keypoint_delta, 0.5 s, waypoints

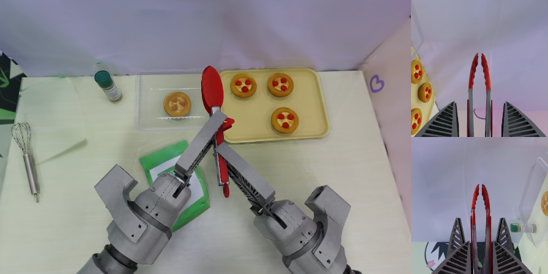R 55 410 101, -66 0 75, 0 100 0, 26. L 41 409 149, 57 0 82, 0 -100 0, 63. Camera 625, 6 95 30, 100 -6 0

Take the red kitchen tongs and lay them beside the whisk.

R500500500500526500500474500 L502501509499496502499505502
